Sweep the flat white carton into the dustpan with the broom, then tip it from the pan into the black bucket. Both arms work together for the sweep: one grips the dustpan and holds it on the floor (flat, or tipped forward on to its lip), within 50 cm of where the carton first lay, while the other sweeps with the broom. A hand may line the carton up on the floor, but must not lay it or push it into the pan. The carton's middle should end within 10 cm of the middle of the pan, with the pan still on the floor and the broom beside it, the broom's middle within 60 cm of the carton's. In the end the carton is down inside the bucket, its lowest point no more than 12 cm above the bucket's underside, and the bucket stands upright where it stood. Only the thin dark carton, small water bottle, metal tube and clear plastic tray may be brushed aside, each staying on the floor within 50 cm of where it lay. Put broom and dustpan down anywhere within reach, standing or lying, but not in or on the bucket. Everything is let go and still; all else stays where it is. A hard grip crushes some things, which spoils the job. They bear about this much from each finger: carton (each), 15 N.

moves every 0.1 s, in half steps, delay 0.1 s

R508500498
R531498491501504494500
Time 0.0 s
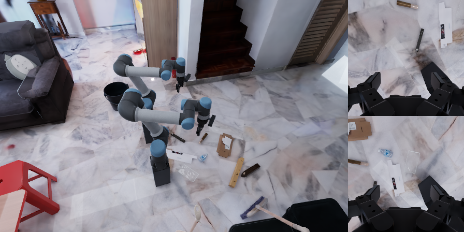C547 R549765457498600499458498409085 L514761579500600502459502409085

R568498478505508489500
R612496459507512481500
R659494436509516475500
R700494407509520466500
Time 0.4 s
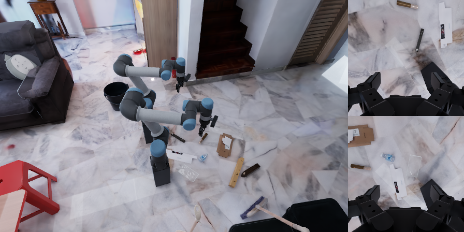C547 R556765455502600500455501411085 L514761579500600502459502409085

R734494376509524459500
R690496394507520466500
R705498366505522461500
R716500333505524458500
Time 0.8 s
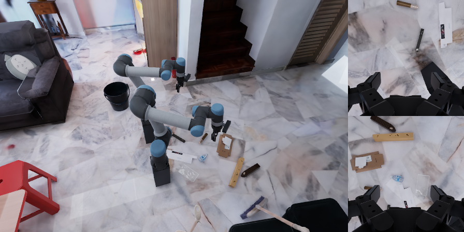C547 R581764443517598503449512415085 L514761579500600502459502409085

R672502359503520464500
R689504320502522459500
R696506282500522455500
R655506318499518464500
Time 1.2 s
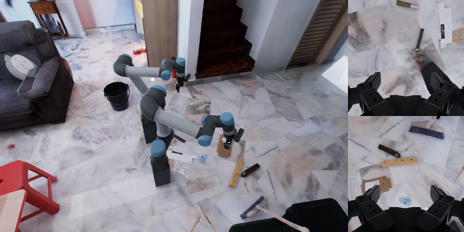C547 R604764425533594502444522420085 L514761579500600502459502409085

R660510279496520457500
R654516247493520454500
R618516293493516463500
R612520261490518459500
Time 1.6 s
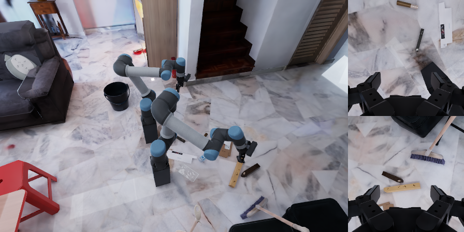C547 R624764399550587497442531425085 L514761579500600502459502409085

R597526240486518458500
R571522290488514467500
R560528269486516466500
R544532261484516464500
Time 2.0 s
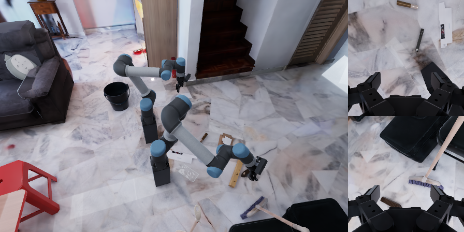C547 R636766371563577489442537427085 L514761579500600502459502409085

R530536253483516463500
R516540256482516465500
R502538280481514470500
R492536319482510475500
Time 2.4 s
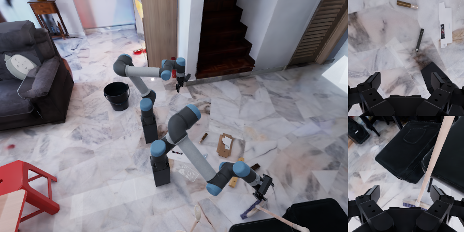C547 R641770343573566480443541428085 L514761579500600502459502409085

R490528367487508483500
R491520415490504489500
R493514451494502494500
R497510475
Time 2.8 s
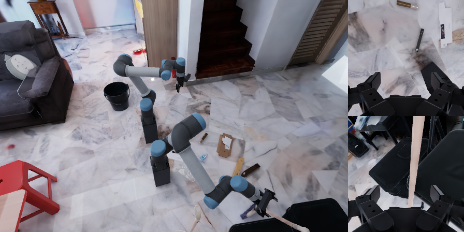C547 R640773325577558473444541428085 L514761579500600502459502409085

R498508487
R499506494
R499506497
R498506499
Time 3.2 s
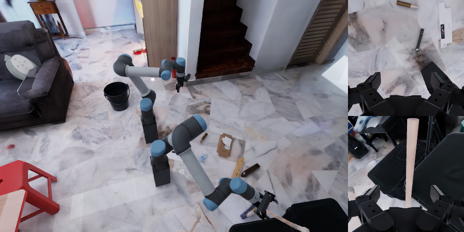C547 R640773323578557473445541427085 L514761579500600502459502409085

R498504499
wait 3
R510510495503504502500
R534530479506516509500
R565556463509528515500
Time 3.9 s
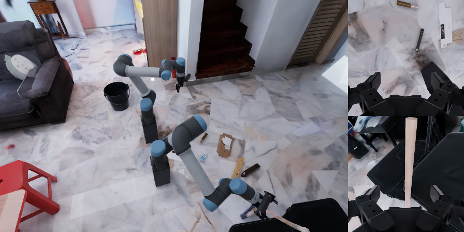C547 R640774323578557473445541427085 L514761579500600502459502409085

R593576452510540518500
R603584451509546520500
R591574462506540518500
R567554475504530512500
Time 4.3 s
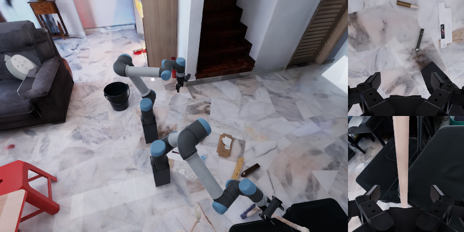C547 R649782317569564465432539438085 L514761579500600502459502409085

R542532489502518508500
R524516496501510503500
R514506499
R508502502
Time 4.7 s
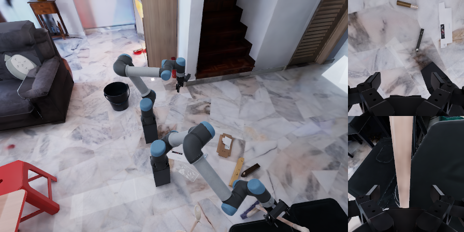C547 R655787314562567459425537446085 L514761579500600502459502409085

R505500503
R503498502
R503498502
hold
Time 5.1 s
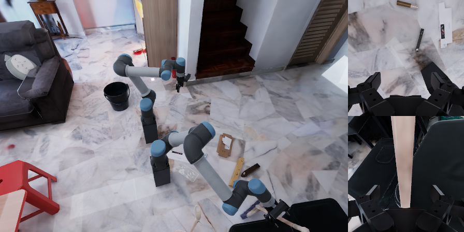C547 R656788315562567458424537446085 L514761579500600502459502409085

hold
hold
hold
hold
R498500499502500501460
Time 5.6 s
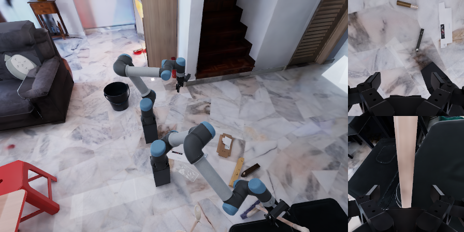C547 R656788315562566458424537446085 L514761579500600502459502409085

R498500499502500501460
R498498499502500501460
R498494499
R498492499500500500460
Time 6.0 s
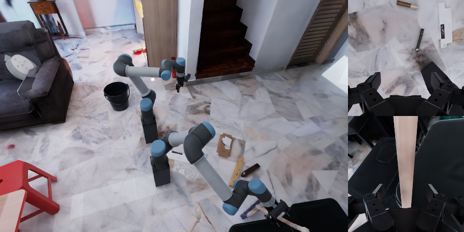C547 R656788315562567459424537446070 L514761579500600502459502409085

R498490499500500500460
R499488497498500499460
R499488497498500499460
R499488497498500499469
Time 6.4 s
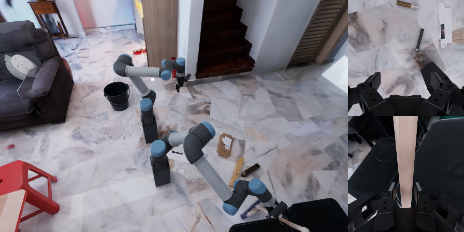C547 R656788315562567459424537446025 L514761579500600502459502409085

R499490497498500499482
R499490497498500499482
R498490499498500499482
R498490499
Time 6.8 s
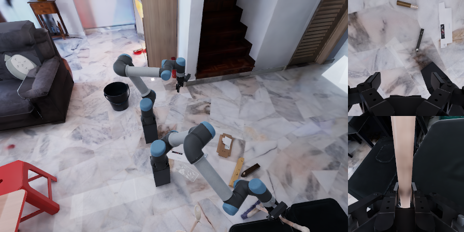C547 R656788315562567459424537446018 L514761579500600502459502409085

R498492499
R500496500
hold
hold
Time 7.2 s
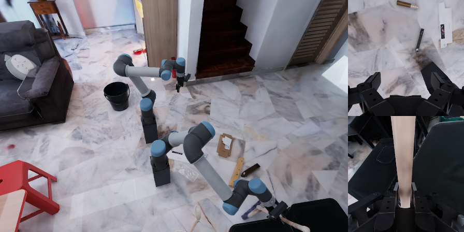C547 R656786315562567459424537446018 L514761579500600502459502409085

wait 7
R507496504500494500490
R526476519498480499490
R551444536497458498490
R576402559491434495490
R593360581486412489490
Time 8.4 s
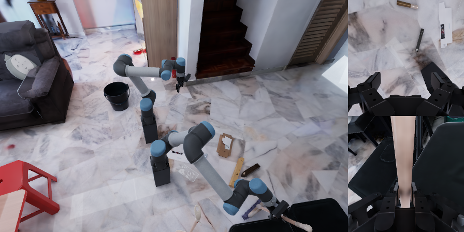C547 R658785316564566461427537443018 L514761579500600502459502409085

R598324600480398483490
R591300612475394475490
R575294614473398472490
R555306605474410470490
